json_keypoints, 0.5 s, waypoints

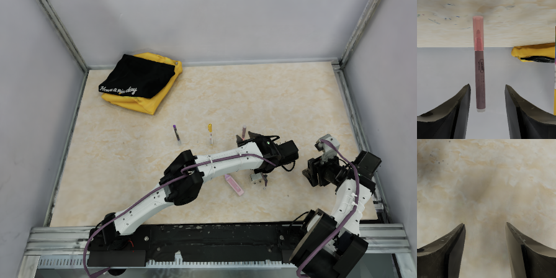R 209 -332 74, 71 40 -58, 47 -88 -4, 46. L 324 -118 88, 67 22 -71, -30 95 1, 38. Camera -162 -26 962, 49 4 -87, 0 -100 -4
{"right": {"points": [124.6, -380.8, 144.0, 193.9, -303.3, 75.5, 225.0, -361.7, 72.9]}, "left": {"points": [243.5, -143.8, 172.4, 315.7, -89.9, 87.9, 332.9, -145.2, 87.2]}}

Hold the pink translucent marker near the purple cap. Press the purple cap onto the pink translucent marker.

{"right": {"points": [124.2, -373.1, 137.7, 193.3, -292.2, 73.1, 225.1, -350.3, 68.4]}, "left": {"points": [230.7, -134.7, 193.6, 295.3, -84.9, 100.7, 318.8, -138.3, 107.0]}}
